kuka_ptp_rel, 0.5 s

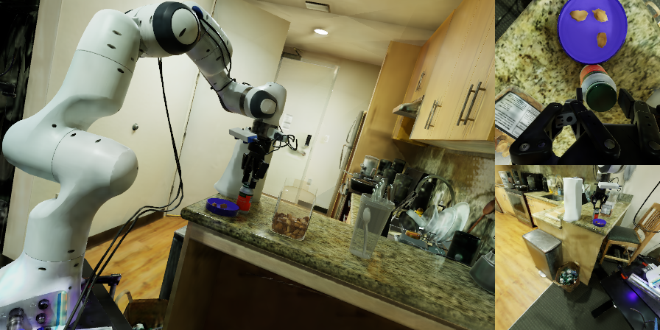R joints 39 14 -33 -103 9 114 17, 606 102 106, 0 0 -100, 25 97 0, 51. Camera -205 -668 351, 70 69 -16, 71 -66 26

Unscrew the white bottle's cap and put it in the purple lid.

PTP_REL {A1 -0.08, A2 -0.12, A3 0.09, A4 -0.17, A5 -0.03, A6 0.13, A7 0.01}
GRIP(0.0)
